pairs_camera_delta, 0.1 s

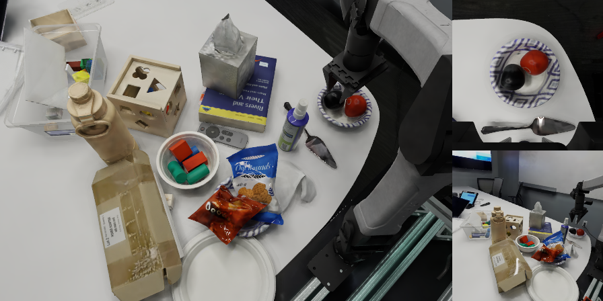R 262 -136 690, 24 30 92, 56 74 -39, 40. Camera 701, 0 -45 -89

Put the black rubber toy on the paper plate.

position x=+6 y=-10 z=-3 rotation rx=+2.1 ry=-5.1 rz=-10.6 grip=+1
